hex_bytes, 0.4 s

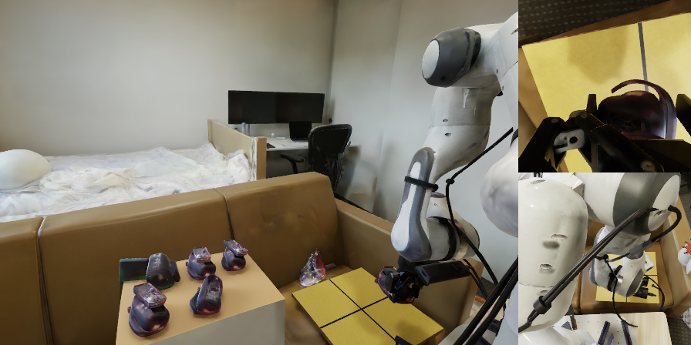R 439 577 630, -2 100 5, -97 -1 -25, 73. Camera 776, 0 28 96, 100 0 0

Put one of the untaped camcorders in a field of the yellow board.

84B74EA1380C7EE7C19F7
